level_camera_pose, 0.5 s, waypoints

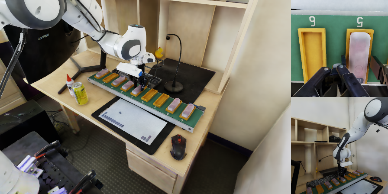R -44 564 763, 0 100 0, -81 0 58, 46. Camera 632, -1 64 77, 100 1 0
R489641441500600500419500558046

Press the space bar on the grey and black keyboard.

R487630445505600507419500559046
